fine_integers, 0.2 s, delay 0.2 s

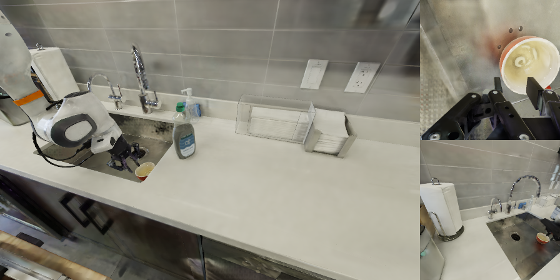R 458 -107 -54, 9 -18 -98, 95 -29 14, 36. Camera 71 -579 482, 75 24 -61, 30 -95 -2
45764,-10694,-5403,23773,17315,-466,3649

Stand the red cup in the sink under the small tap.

45542,-10166,-6961,24625,16372,-354,3633
